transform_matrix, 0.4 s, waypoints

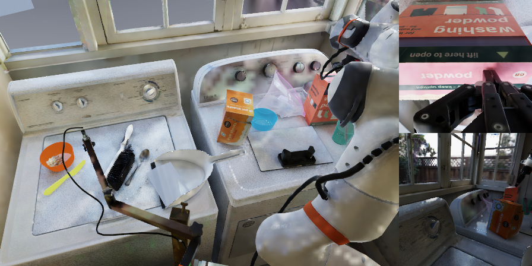R 746 -183 248, 37 7 -93, -26 96 -3, 0. Camera -222 207 869, 67 11 -73, 17 -98 2
matrix: -0.891 -0.261 0.371 0.746 -0.254 0.965 0.069 -0.183 -0.376 -0.033 -0.926 0.248; gripper: 0.000

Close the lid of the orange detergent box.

matrix: -0.904 -0.271 0.331 0.754 -0.262 0.962 0.071 -0.185 -0.338 -0.022 -0.941 0.233
